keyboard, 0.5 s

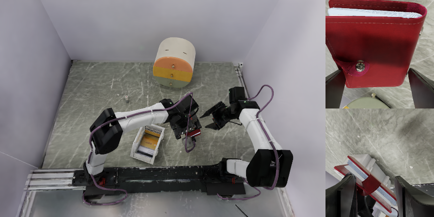R 245 803 415, -39 87 29, 51 47 -72, 51. L 158 818 409, 50 87 4, -83 49 -28, 73. Camera 938, 4 86 51, 100 -4 0

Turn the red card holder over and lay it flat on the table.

R> d16 f15 w11 k11 e5 l11 x10 L> d10 f39 s2 k2 q4 j16 x22
